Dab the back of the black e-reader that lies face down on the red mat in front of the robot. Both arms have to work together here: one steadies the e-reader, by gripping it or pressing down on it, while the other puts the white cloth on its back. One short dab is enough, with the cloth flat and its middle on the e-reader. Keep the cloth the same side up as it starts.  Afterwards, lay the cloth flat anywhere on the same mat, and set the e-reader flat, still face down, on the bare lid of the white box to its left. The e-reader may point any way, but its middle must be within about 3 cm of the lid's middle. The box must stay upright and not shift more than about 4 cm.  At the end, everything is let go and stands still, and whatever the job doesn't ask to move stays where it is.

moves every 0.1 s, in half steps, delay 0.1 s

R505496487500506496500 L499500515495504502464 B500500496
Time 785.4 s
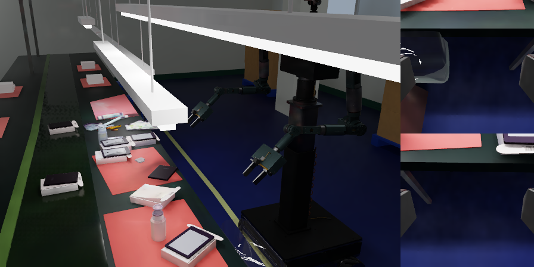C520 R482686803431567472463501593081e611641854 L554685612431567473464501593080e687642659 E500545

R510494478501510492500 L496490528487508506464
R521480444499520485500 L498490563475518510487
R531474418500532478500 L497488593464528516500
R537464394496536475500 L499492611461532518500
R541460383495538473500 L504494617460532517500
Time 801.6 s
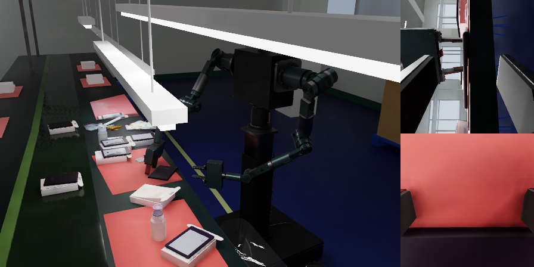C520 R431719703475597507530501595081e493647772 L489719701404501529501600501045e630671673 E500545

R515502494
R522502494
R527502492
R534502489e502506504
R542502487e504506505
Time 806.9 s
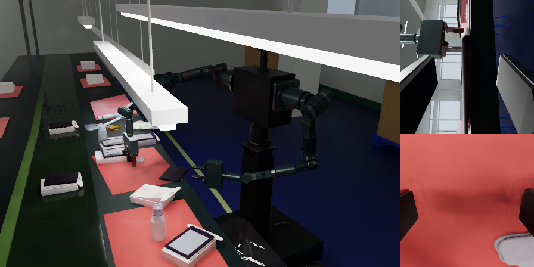C520 R406715721500600499454501589077e453603781 L489719701404500529500600501045e641694675 E500545

R524492578500484500500
R525492577500482500500
R518500549501488498500
R507510525
R504508509
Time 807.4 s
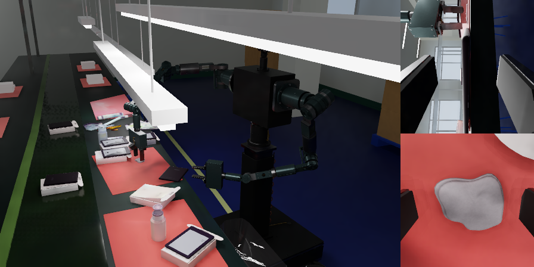C520 R411714737500600499445501583077e449593796 L489719701404500530500600501045e641694675 E500545

R502502504
hold
hold
R505506503500488500500 L488500500
R510512506499476502500 L478500502
R509518505500486500500 L468498505
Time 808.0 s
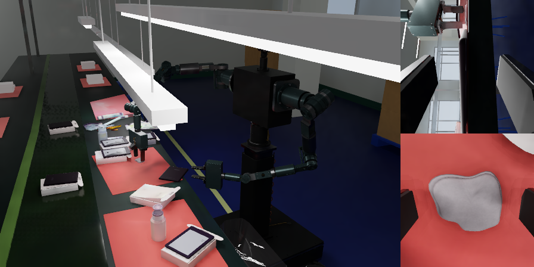C520 R411716738500600499439500579077e449594797 L488719701405500530501600501045e640694675 E500545

R503522502 L459496507
R503518499 L463498509
R503512499 L466498508
R500504500 L471498507e473504491
L478498506e479504488
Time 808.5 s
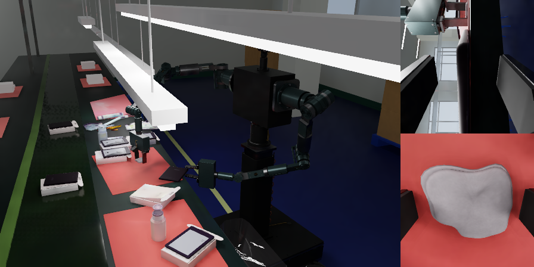C520 R413719738500600500437500578077e449596797 L479719703404500529501600501045e631695677 E500545

R500502500500498500477 L488498505499500502460
R500502500500498500477 L497498501500498500460
R501500498500498500493 L500500500500500500478
R501502498500498500495 L500500500500500500492
R501502498500500500495 L500500500501500498492
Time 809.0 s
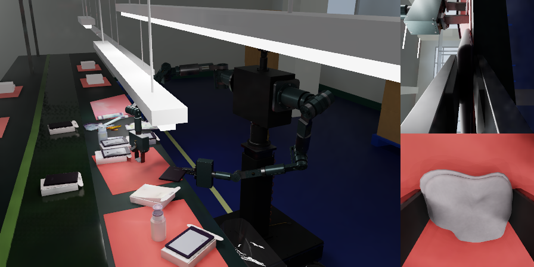C520 R412719738499600499436500577059e449596798 L476718704404500529500600500008e628695676 E500545

L500500500500500500492
R500500500500500500506
hold
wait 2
R503486499
R503470499
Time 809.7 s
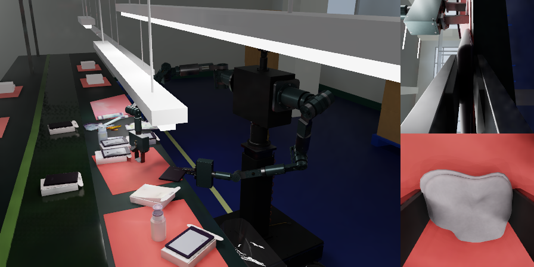C520 R413719738500600500436500577058e449595796 L476718704404500529500600500008e628695676 E500545

R523468476
R545472452501500498500
R566484432503498495500
R578496418505500496500
R585500415505500496500
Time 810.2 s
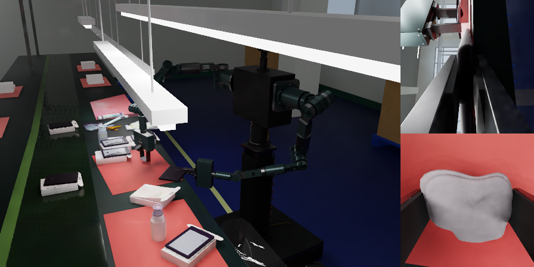C520 R423714728502600502436500577058e452592790 L476718704404500529500600500008e628695676 E500545

R585498415503498495500
R583500414503498495500
R585500415505498496500e544510417
R585500415505498496500e549512417
R583498414505498496500
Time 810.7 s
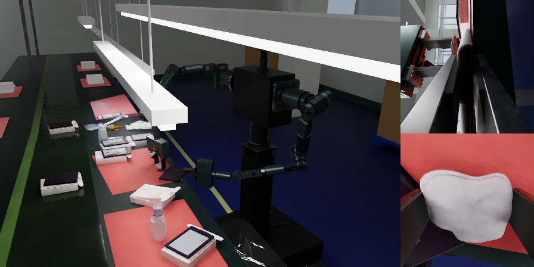C520 R447714704507600505436501577058e461594770 L476718704404500529500600500008e628695676 E500545

R567502434
R550506452502498497500
R523504476
R507502492
hold
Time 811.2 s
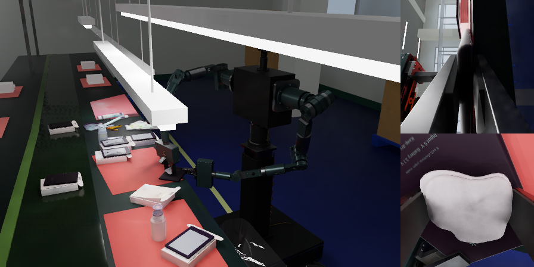C520 R460714692510599508435500576058e469599758 L476718704404500529500600500008e628695676 E500545

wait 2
R500506500
R500512500
R500514500
R500512500
R503508499
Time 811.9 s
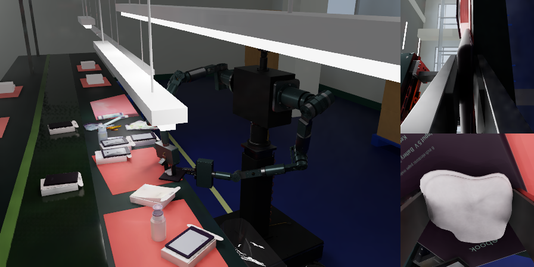C520 R460716692510599508435500576058e469600758 L476718704404500529500600500008e628695676 E500545

R501506498
R500504500
hold
hold
hold
R499504497489500512514
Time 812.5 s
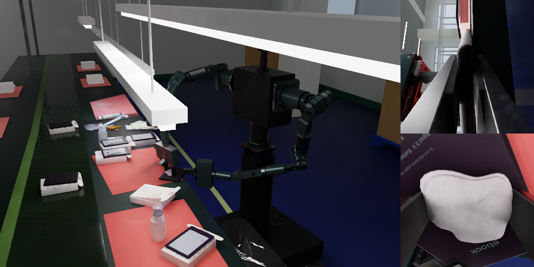C520 R460717692510599508436500577058e469601757 L476718704404500529500600500008e628695676 E500545

R498504496480500523506
R500500500500500500500 B500500500
R500500500500500500500 B500500500
R497494496
hold
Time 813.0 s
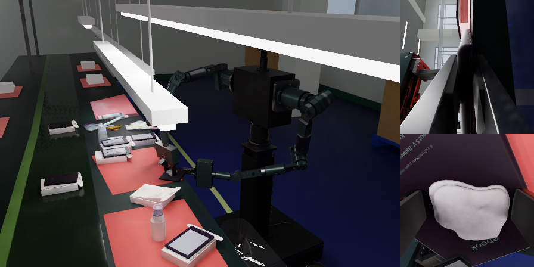C520 R460716692511599508437500578065e469600758 L476718704404500529500600500008e628695676 E500545

hold
hold
R503498502493498508509
R509500508489496515509
R508500514492496514500
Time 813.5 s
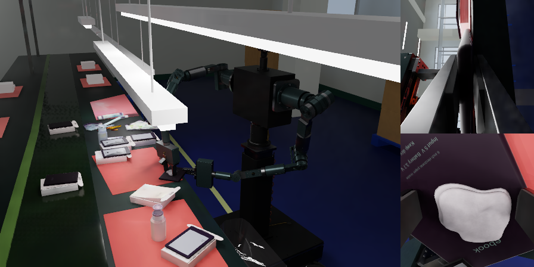C520 R461716692505600503436501577073e468597759 L476718704404500529500600500008e628695676 E500545

R507502508491498511500
R502504505494498506500
R501506503
R500504500500500500480
R500500500500500500480
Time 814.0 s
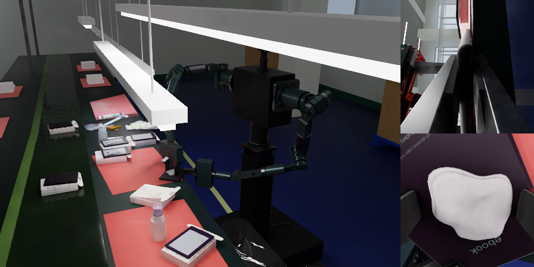C520 R462717693500600500435501576059e468592761 L476718704404500529500600500008e628695676 E500545

R500500500500500500494
R500500500500500500495
R500500500500500500495
hold
R501498498500500500506
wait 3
R499486502
R498472503
R468476532
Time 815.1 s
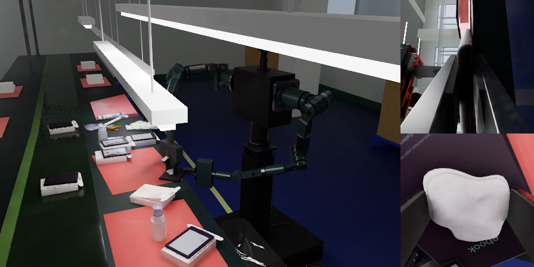C520 R461715694500600500435500576057e467591763 L476718704404500529500600500008e628695676 E500545

R443488564
R427496580
R421500586
R420500588
R421500591
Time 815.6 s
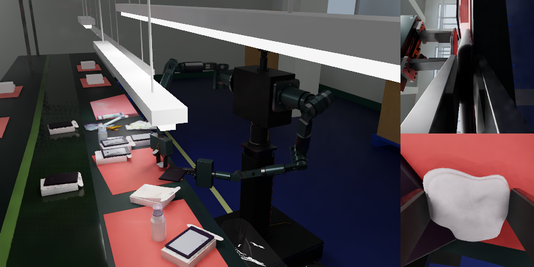C520 R443713714500600499435501576057e458587777 L476718704404500529500600500008e628695676 E500545

R446514563
R469528535
R488526516
R498520503
R500510500500500500521
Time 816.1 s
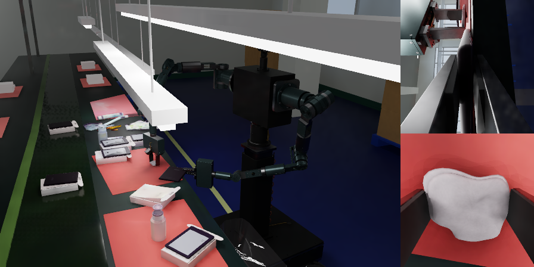C520 R434718724500600500436500577057e454588786 L476718704404500529500600500008e628695676 E500545

R500502500500500500521
R500500500500500500505
hold
Re504494493
Re504494493
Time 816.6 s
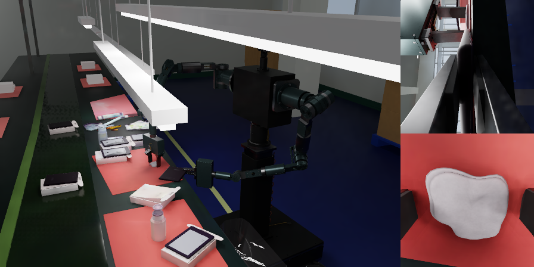C520 R435718724500600500436501577078e454589786 L476718704404500529500600500008e628695676 E500545

hold
hold
hold
hold
hold
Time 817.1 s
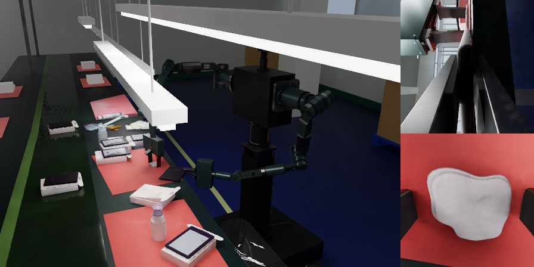C520 R435719724500600500436501576078e454588785 L476718704404500529500600500008e629695676 E500545

hold
hold
R500486500 L500486500
R500472500 L500472500
R504454505 L501448494
R507440511 L502430488500498500492
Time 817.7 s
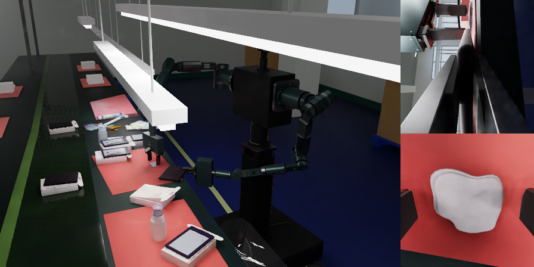C520 R435713725500600500435500576078e455584788 L476713703404501528502600502008e630695674 E500545

R520450534 L503418479501494498492
R535464556 L502410469501492498493
R540470564 L487426449500488496493
R540474564 L476444433501484494492
R529482546 L459460417504480493492
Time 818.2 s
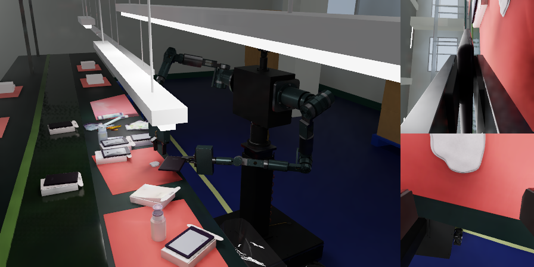C520 R443703736500600499435501576078e456572797 L475696693402505520506600504008e631696671 E500545

R517488530 L448476406505476491492
R508494514 L444482400505474491492
Re506494494 L442484399506474490492
L442484399504474489492
L442482399503474490493
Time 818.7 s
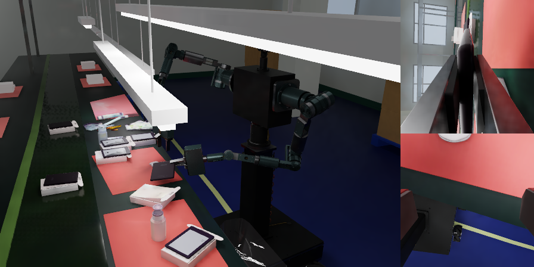C520 R447701742500600500436501576078e458567801 L459692664402517495516598513008e616695672 E500545

L448488409502476492492
L453494421502480492492e438494451
L474510457500490496492e468498459
L491520488
L498518499
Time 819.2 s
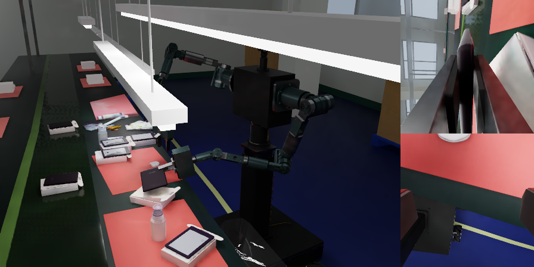C520 R447701742500600500436501576078e458567801 L450692648404522481519597518008e604694663 E500545

Le501502489
Le501502487
hold
hold
hold
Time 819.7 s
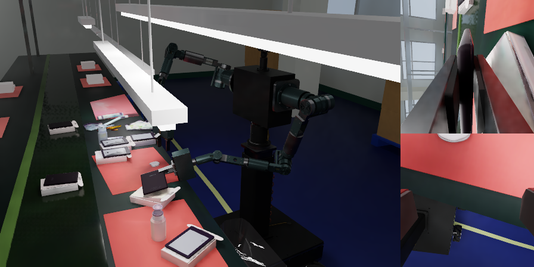C520 R447701742500600500436501576078e458567801 L450694648404523481519596518008e604694661 E500545

L500508500
L499518497
L499526497e503504470
L501530498e502506460
L498524499
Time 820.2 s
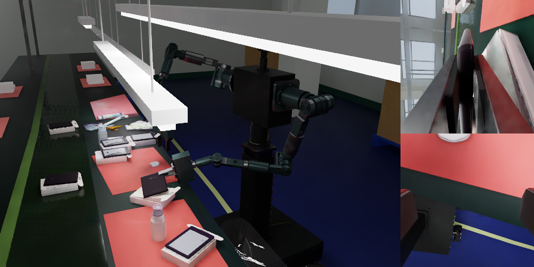C520 R447701742500600500436501576078e458567801 L450698647404523481519596519008e605695659 E500545

L498518499
L500512500e498502462
L502512501e497504448
L498508499502500497515
L497504498506498494515
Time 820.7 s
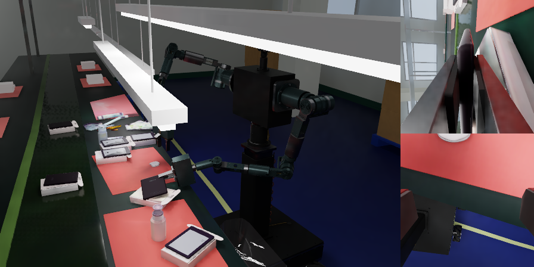C520 R447701742500600500436501576078e458567801 L450701647404523481519597517013e604695651 E500545

L497504498504498493518e482494451
L495504497504498493514e477492439
L493500496502500492517
L493504496505500491515
L493502496504500493518
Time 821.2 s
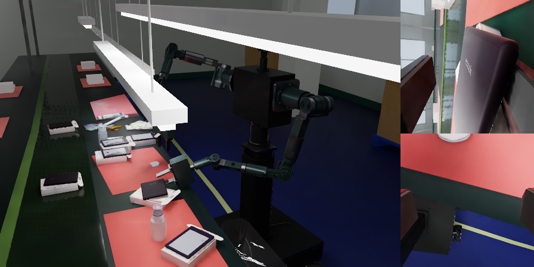C520 R447701742500600500436501576078e458567801 L449704647407531481527594522049e600694642 E500545

L494502494504498493514e478488462
L493504496504498493517e474486456
L491504495502500492514
L495510497504498493500
L497516498504498493500
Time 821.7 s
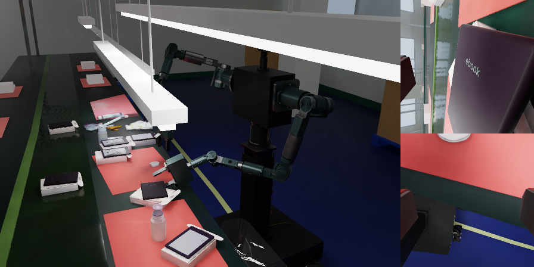C520 R447701742500600500436501576078e458567801 L447705645410538481533591526080e595691636 E500545

L498512499e488492480
Le493494480
hold
hold
hold
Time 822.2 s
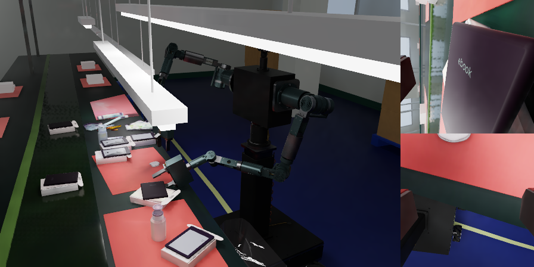C520 R446701742500600500436501576078e458567801 L447707645411541482535589527080e593690633 E500545

L508500509503502499500
L517498519503504499500
L531498531503508502500
L540500543506512501500
L543482545506512506500
L543462545507512513500
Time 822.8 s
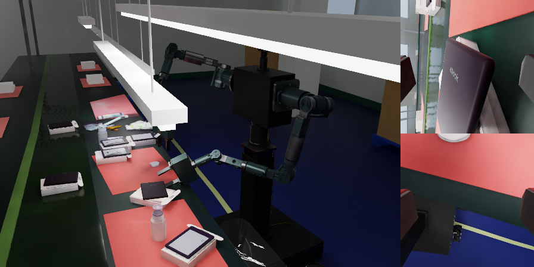C520 R446701742500600500436501576078e458567801 L454705653409540489536589529080e599692632 E500545

L541450541509512517500
L536438534508510518500
L526454524507506513500e535512520
L516476516505502507500e525510525
L508492507
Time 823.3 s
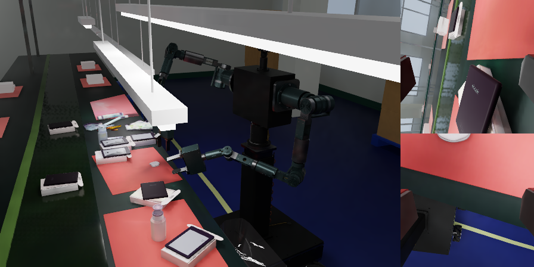C520 R447701742500600500436501576078e458567801 L463692663404528500526591531080e609696633 E500545

hold
hold
hold
hold
hold
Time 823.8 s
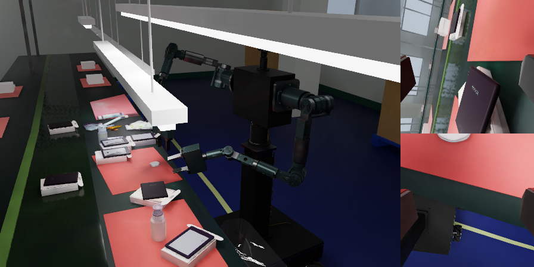C520 R447701742500600500436501576078e458567801 L463692663404527500525591532080e611696634 E500545

hold
hold
hold
hold
hold
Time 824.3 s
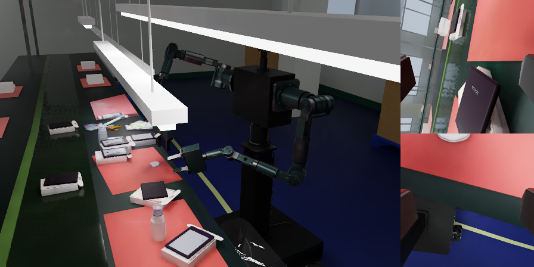C520 R447701742500600500436501576078e458567801 L463692663404527500525591532080e611696634 E500545

hold
hold
hold
hold
hold
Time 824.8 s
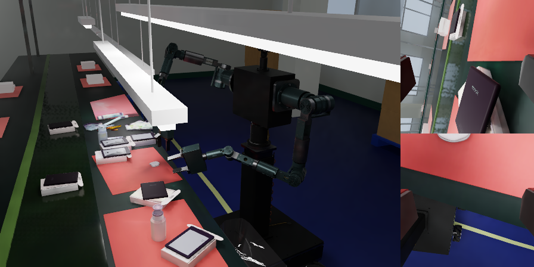C520 R447701742500600500436501576078e458567801 L463692663404527500525591532080e611696634 E500545

done
